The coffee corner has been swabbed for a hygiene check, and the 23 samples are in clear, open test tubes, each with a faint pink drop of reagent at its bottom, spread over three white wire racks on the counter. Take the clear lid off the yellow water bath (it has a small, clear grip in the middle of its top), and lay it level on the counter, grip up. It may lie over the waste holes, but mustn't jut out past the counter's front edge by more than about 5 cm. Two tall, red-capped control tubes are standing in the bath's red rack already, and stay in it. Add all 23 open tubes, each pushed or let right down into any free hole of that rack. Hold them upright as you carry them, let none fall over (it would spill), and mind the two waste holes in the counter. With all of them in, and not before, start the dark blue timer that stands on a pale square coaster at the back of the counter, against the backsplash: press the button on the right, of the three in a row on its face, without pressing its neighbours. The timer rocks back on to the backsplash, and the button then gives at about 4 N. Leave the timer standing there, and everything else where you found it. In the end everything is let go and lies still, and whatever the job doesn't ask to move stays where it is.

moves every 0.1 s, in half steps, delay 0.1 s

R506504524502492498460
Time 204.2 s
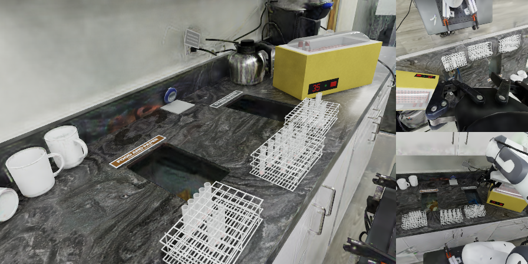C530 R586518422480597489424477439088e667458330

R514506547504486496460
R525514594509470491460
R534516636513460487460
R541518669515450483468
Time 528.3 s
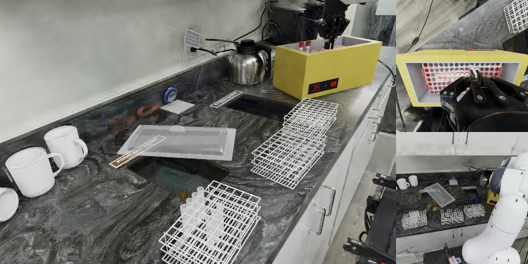C530 R614565507501600500407501462011e628465392

R499524508
R499518508
R497514508
R497510508
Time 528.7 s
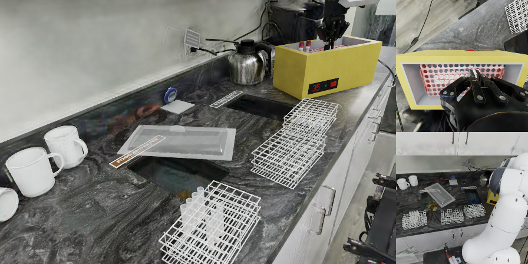C530 R614567507501600500407501462011e627465392

R497510508
R497508508
R499506508
R499502508
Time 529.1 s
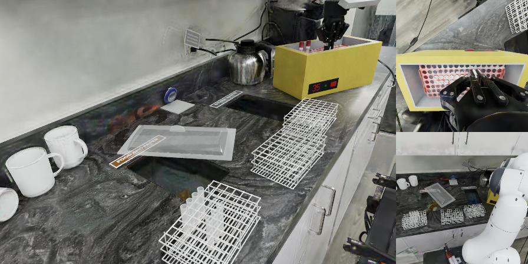C530 R613568507501600500407500463011e627465393

R499498508
R498496506
R500496506
R500498504
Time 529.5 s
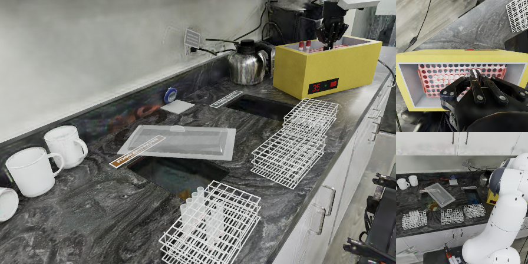C530 R613568508500600500407500463011e627466393

hold
hold
hold
hold
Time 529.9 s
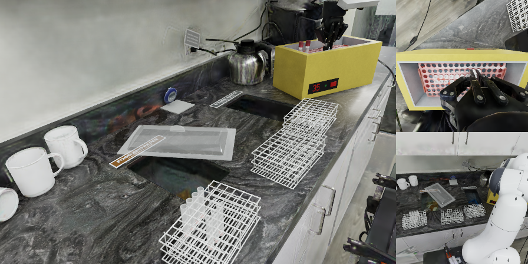C530 R613568508501600500407501463011e627466394

hold
hold
R500498496498500500515
R500498496498500500515
R500500496498500500515
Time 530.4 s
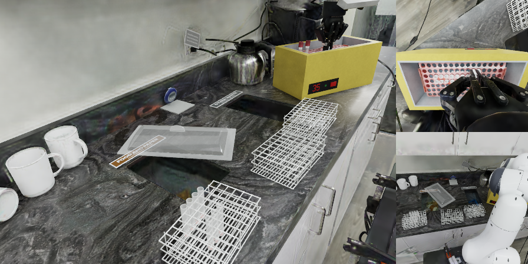C530 R613568508501600500407501463016e627466394

R502502496500500500507
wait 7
R500474498
R500448498
R489406481500498500500
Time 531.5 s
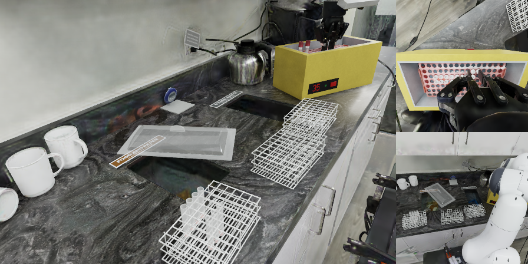C530 R613568508500600500407500463027e627466393

R477370462500494500500
R448382418500474500500
R421408380500454498500
R400446345500442496500
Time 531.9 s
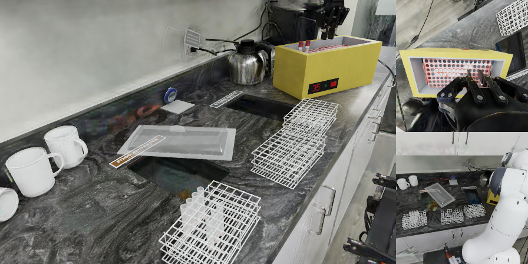C530 R608554504499600500410499456027e629462387

R397472325500438496500
R398488317502440496500
R404492319502442498500
R409500322504448500500
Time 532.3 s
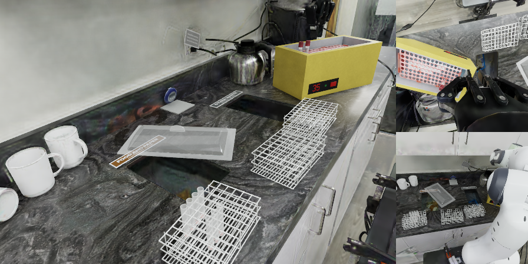C530 R590549481500600498427498431027e632456373

R409506328506454500500
R411514332508462499500
R409518334508466501500
R410520338508468501500
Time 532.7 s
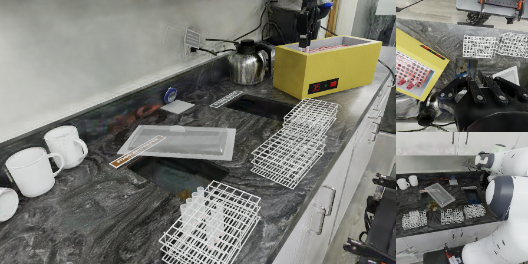C530 R573550456500600497446498416027e637453361

R408520340508472501500
R406520341506474502500
R404520343506476502500
R402520343504476502500
